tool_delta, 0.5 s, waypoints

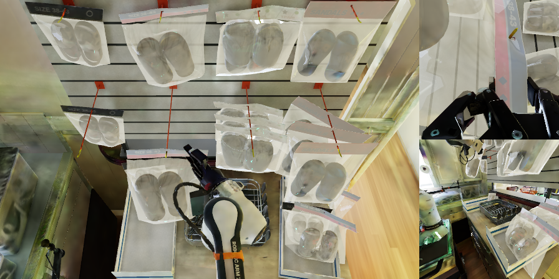R -67 844 570, -62 -1 79, 0 -100 0, 40. Camera 1504, 0 80 59, 100 0 0

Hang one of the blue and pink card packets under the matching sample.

R442498579501474500460
